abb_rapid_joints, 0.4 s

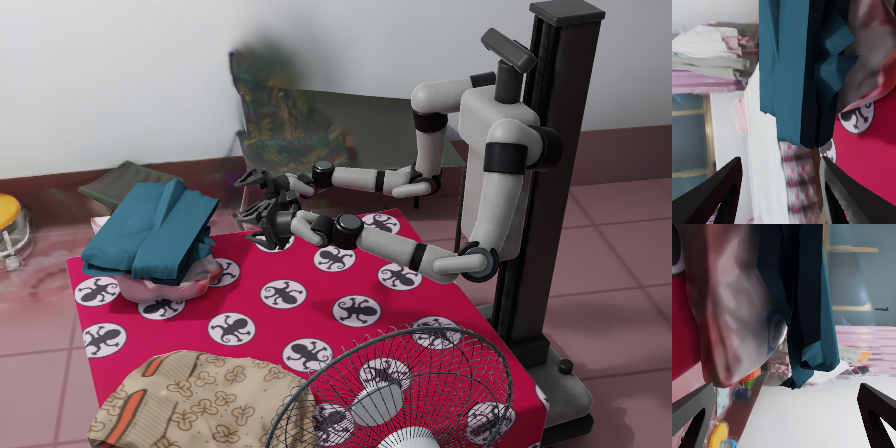R joints 12 10 29 -103 -75 -35 -9, 549 -341 127, 99 13 -8, 8 0 100, 90. L joints -23 21 -31 -104 -54 -1 -30, 605 -47 237, 72 -62 -32, -30 15 -94, 49. Camera 928 1435 1275, -28 -78 -56, -94 34 0
T_ROB_R: MoveAbsJ [11.7,10.2,29.1,-102.5,-74.6,-35.4,-8.7], vmax, fine, tool0;
T_ROB_R: g_MoveTo 89.5;
T_ROB_L: MoveAbsJ [-22.6,20.9,-31.5,-103.9,-53.8,-0.6,-30.5], vmax, fine, tool0;
T_ROB_L: g_MoveTo 48.6;

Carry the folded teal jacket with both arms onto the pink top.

T_ROB_R: MoveAbsJ [11.3,10.3,29.2,-103.0,-74.1,-35.9,-7.5], vmax, fine, tool0;
T_ROB_R: g_MoveTo 90.0;
T_ROB_L: g_MoveTo 49.9;
